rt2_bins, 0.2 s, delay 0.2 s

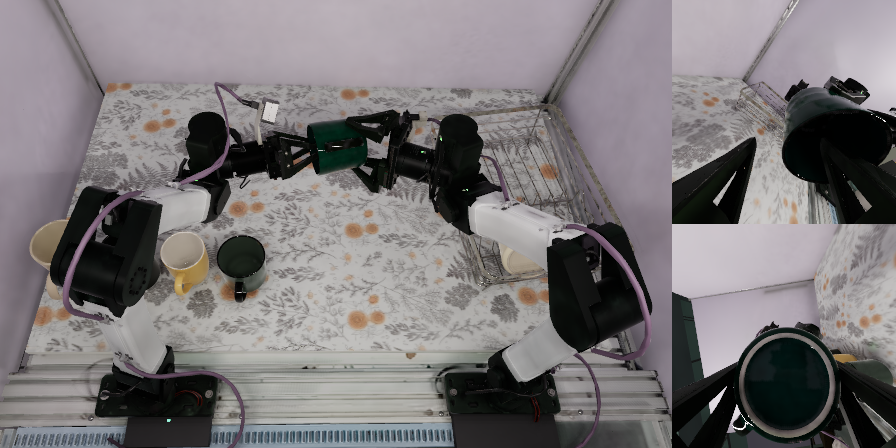R 365 -28 274, 41 91 -8, -14 -2 -99, 85. L 377 40 248, 26 -97 -1, -72 -19 66, 71. Camera -187 37 939, 51 -5 -86, -1 -100 4

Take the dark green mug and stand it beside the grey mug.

0 128 128 128 128 128 128 133 128 129 128 127 128 128 60
